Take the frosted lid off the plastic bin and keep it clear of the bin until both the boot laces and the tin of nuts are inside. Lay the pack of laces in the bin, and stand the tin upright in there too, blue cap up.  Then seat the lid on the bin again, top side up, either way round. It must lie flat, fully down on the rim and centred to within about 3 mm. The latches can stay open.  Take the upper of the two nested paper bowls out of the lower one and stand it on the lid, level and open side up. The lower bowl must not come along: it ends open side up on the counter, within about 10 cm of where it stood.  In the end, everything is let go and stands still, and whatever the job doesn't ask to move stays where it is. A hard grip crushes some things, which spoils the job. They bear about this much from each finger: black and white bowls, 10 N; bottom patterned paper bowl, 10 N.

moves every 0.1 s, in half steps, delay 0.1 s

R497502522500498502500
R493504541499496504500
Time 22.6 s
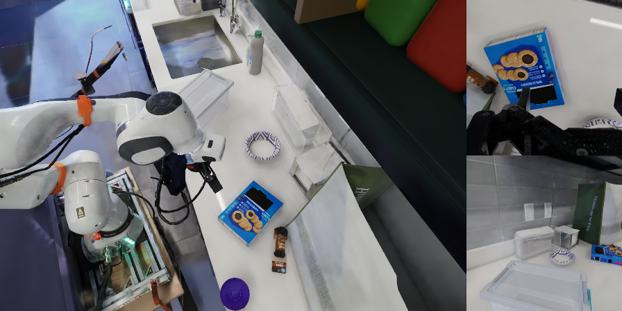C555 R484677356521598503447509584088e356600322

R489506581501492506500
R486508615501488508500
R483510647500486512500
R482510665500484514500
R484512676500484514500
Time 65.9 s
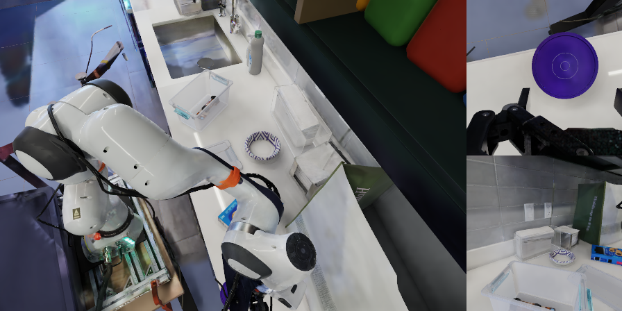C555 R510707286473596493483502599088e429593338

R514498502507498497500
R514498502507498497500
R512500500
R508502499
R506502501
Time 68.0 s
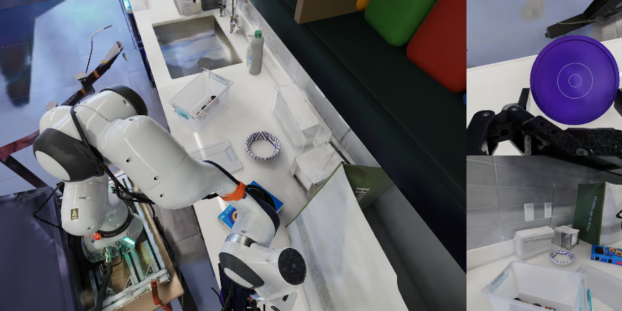C555 R505722284471596496483499599088e435595338

R468500499499496494500
R476496498497496493500
R482496499497496493500
R486496500497496493500
R486498500497498493500
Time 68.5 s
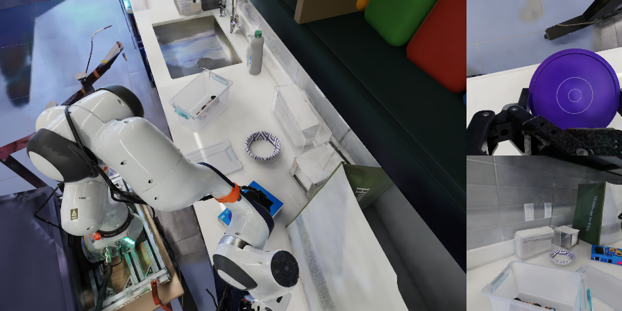C555 R503722284472596497483498599088e433594338

R486498500497498493500
R486496500
R489496502
R495496503
R501498504
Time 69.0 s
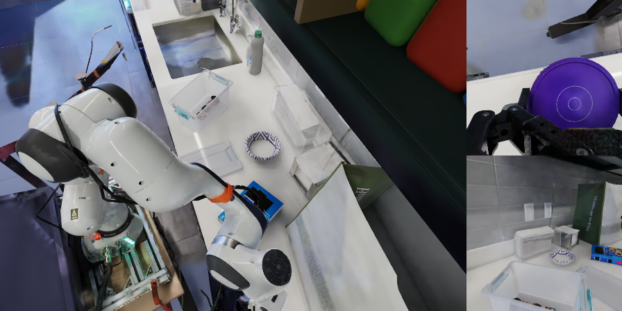C555 R501722284475597496481500598088e430593337

R503500505
R504502503
R504502499
R503502496
R501502496
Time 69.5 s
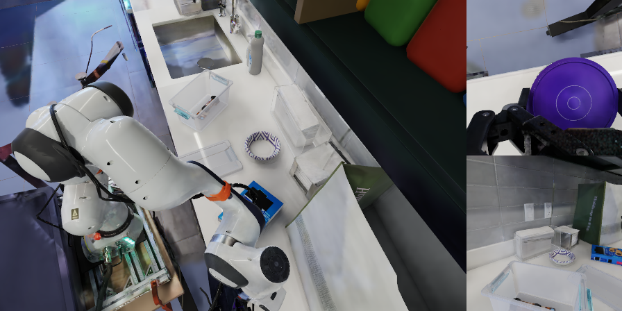C555 R501722285475597495482500598088e429593337

R501502496
R501502496
R501502496
R501502496
R501502496
R503502496
R503500496
R503500496
R505498497
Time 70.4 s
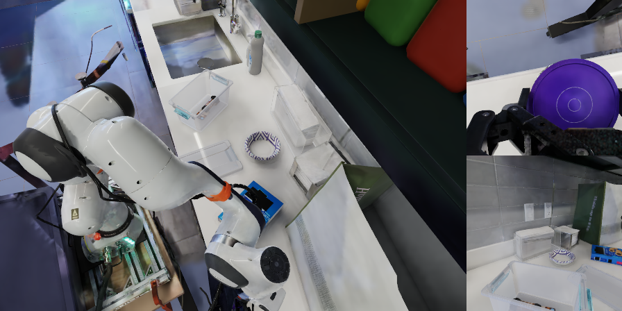C555 R501722285475597495482500598088e430593337

R505498497
R505498497500500500488
R502498498500500500488
R500500498502500500489
R498500500502500500489
R498500500502500500489
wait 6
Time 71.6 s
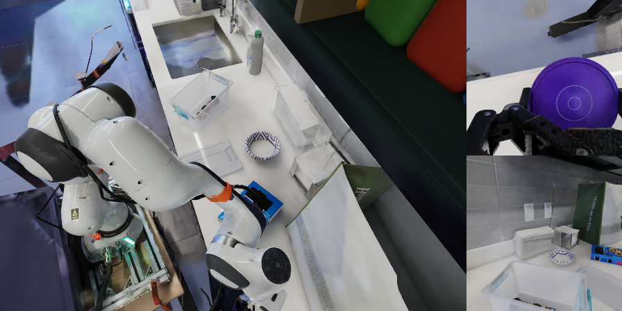C555 R501722284475597495483501598087e430593337

R501500504
R501500504
R501500504
R501500504
R501500504
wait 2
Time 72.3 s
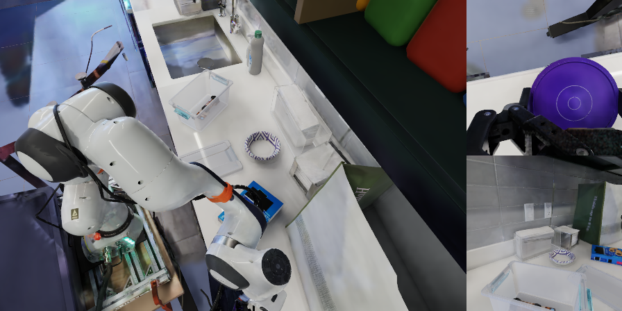C555 R501722284475597496482500598087e430593337

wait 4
R497478504
R493454505
R488418510
R484384514
R472368536
R462366559
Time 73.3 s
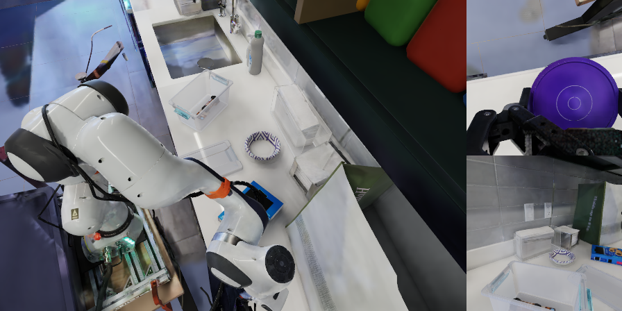C555 R500712286473596497481498598087e423591336

R448388601497502495490
R434414635495502495490
R423442666495502495490
R415458681495502495490
R416466685495502495490
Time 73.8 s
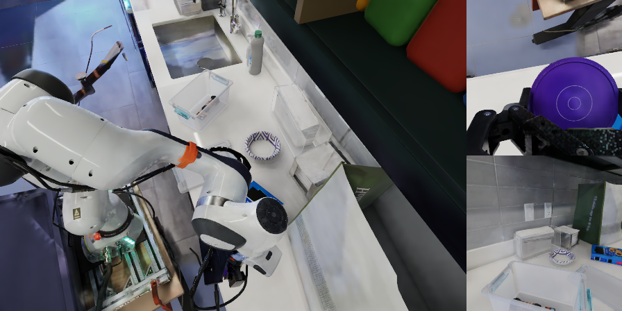C555 R492696310472596497481497598087e402587333

R419468681495504493490
R425470678495504493490
R431472681495506493490
R438474685497506493490
R445476684497506495490
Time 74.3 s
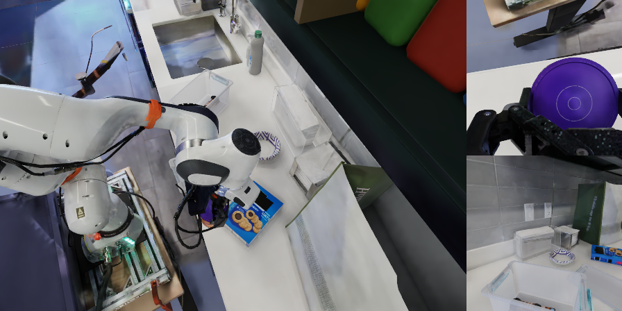C555 R481690345473596495479499598087e388587332

R451478683499506496490
R457480682499506496490
R459482680498506498490
R463482680496508497490
R469484679496508497490
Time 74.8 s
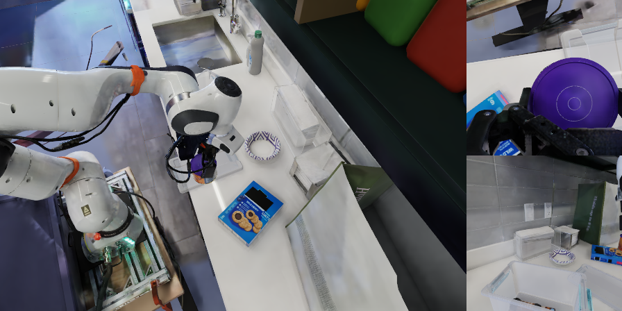C555 R472686381474596496479498598087e387587334

R476488678496508497490
R478492677496508497490
R480496679498508498490
R480500679498508498490
R479502681498508498490
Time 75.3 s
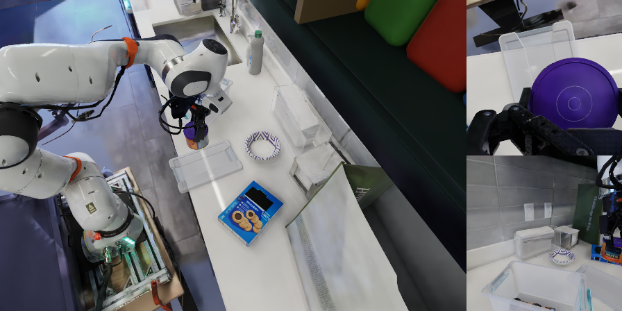C555 R463684414474596495479499598087e394586341

R477502683498508498490
R477504685498508498490
R476504687498508498490
R474506686498508498490
R479506671498508500490
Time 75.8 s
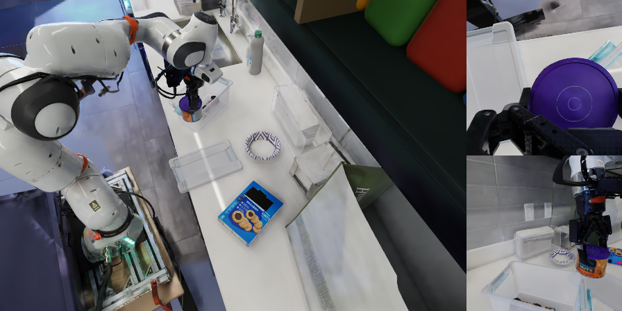C555 R455684446474596495478499598087e404587355

R483506655498508500490
R495506621498508500490
R502504587498510498490
R510502550496508497490
R514500525497508495490
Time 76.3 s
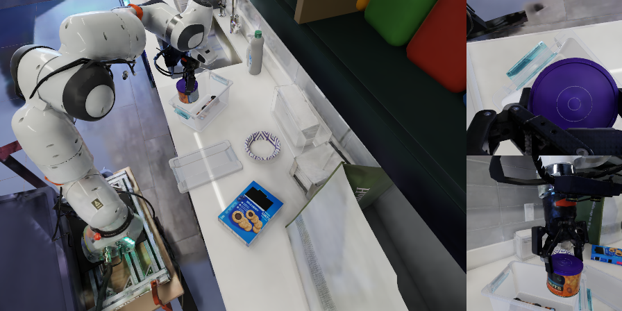C555 R450685468472596496479498598087e413591366

R515498510495508495490
R512496502495508495490
R511496498495506495490
R509498497495506495490
R509500497495504495490
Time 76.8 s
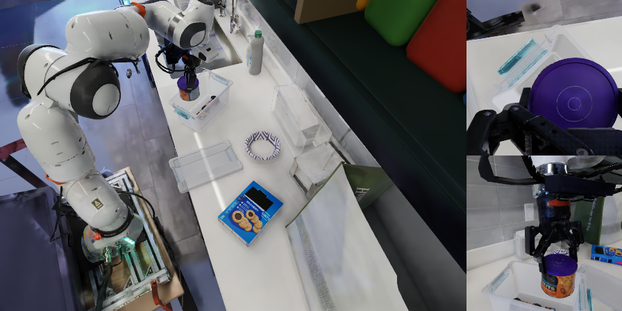C555 R451684469472596496481498598087e414592368

R507502497497504495490
R504502499
R504502499
hold
hold
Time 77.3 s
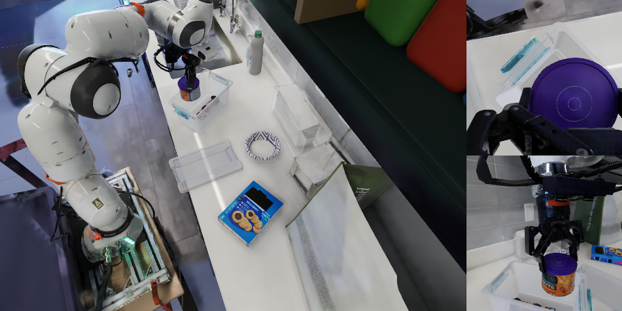C555 R452685469474596495482500598087e414592369

hold
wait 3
R500522502
R502542502
R502576502
R502602500
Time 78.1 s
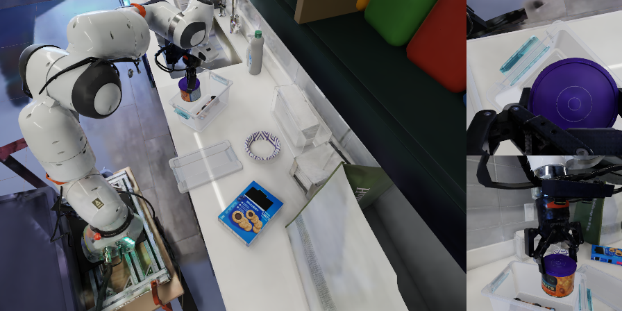C555 R452688469474596495483501598087e415593370

R501622496
R499632494
R499620492
R497606491
R499586492502494498490
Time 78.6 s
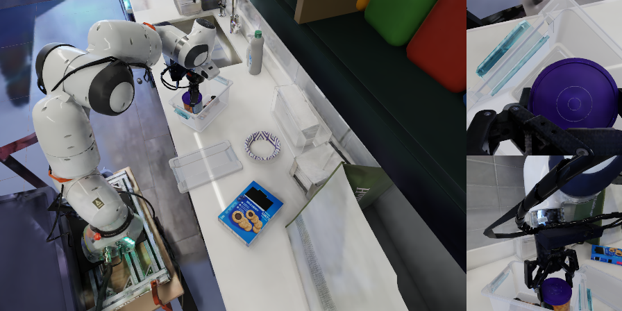C555 R452710470474596494484502599087e420596375

R499572492504494499490
R499554492504494499490
R499542492
R500524490
R499512492
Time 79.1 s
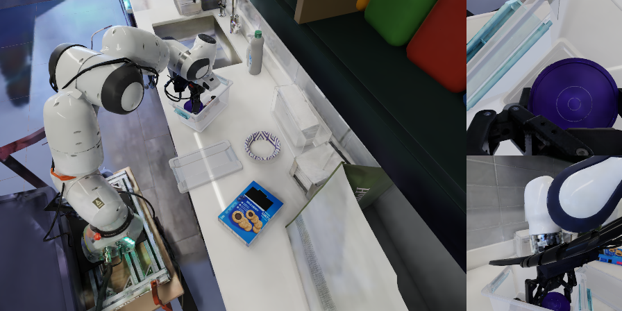C555 R452720470473596494483501599087e422599379

R500504490
R500502490
R500502490503496496514
R500502490
R498502489
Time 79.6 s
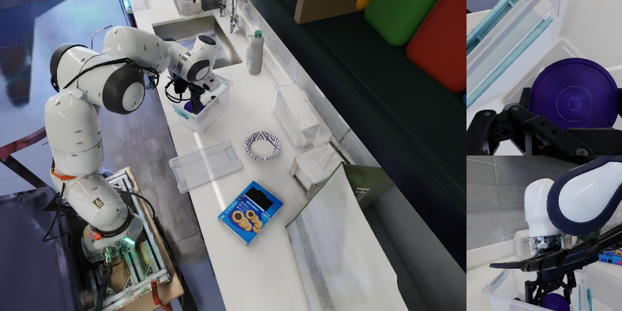C555 R452721470474596494482501598089e423599379

R498500489
R498498489
R497498491
R499498494
hold
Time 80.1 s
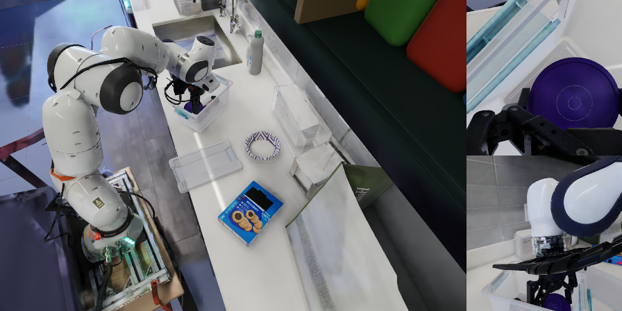C555 R452721469475597495481500598088e422598378

hold
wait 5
R500480502
R500458502
R500432502
R498412500
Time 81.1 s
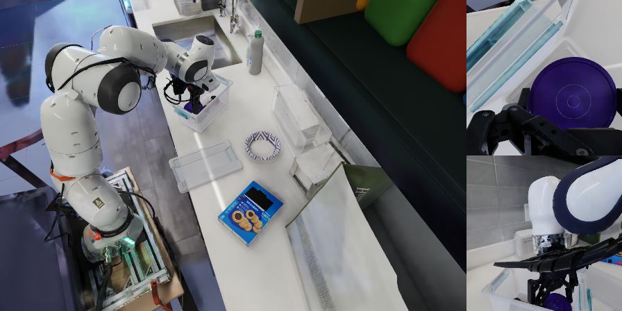C555 R452718469476597495481500598088e420597376

R498384500
R498366502
R499360492
R499362484499504506500
R503394456502502502500
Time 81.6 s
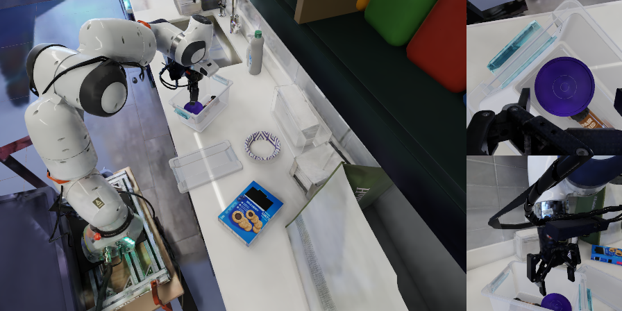C555 R453696468477597495479500598088e415593369

R505424430504500501500
R509466390506494499500
R511496352507492497500
R511518326509490495500
R511528317513488492500
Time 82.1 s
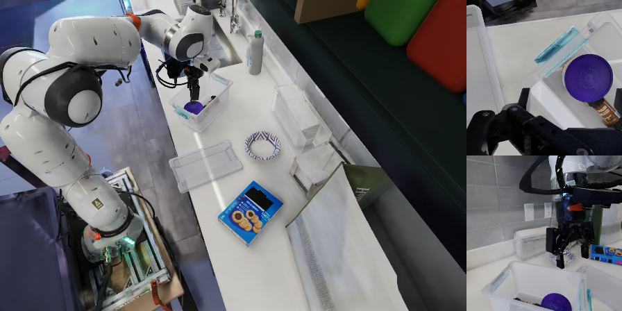C555 R458689450481598496475499597088e406588357

R509540317516488490478
R507550319516488488478
R507564327516488486481
R509576331516486486490
R512582338515486484500
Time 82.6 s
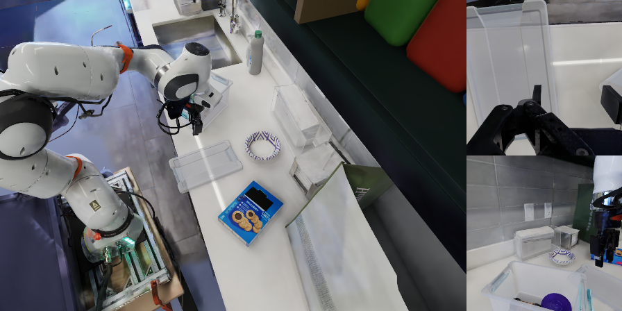C555 R461699417486599502467494594066e392586340

R516586338513486484500
R517576357511488483500
R518566373510488485500
R515544407508492487500
R515526433506494489500
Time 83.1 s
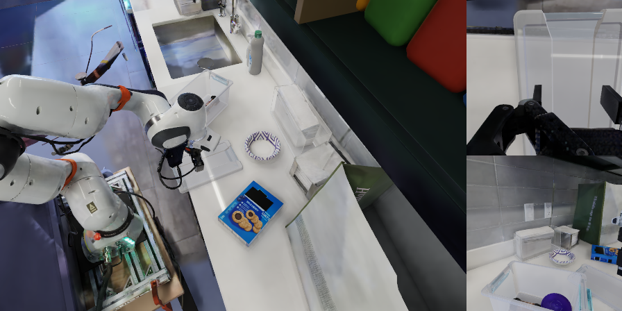C555 R463715391492599508460490591066e384588330

R514508462504496490500
R515496480503498492500
R516490490
R517488493
R517490493
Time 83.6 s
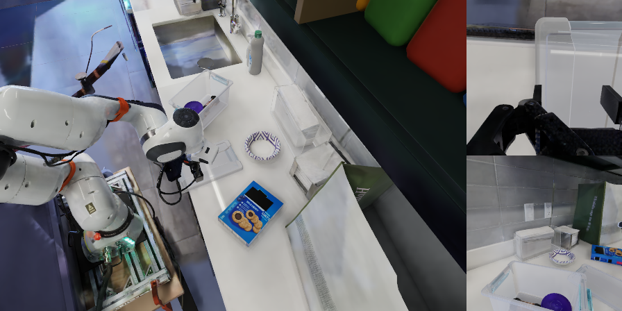C555 R463717387494599510457489590066e382589328

R517490493
R513492494
R511494496
R506496499
R504498501
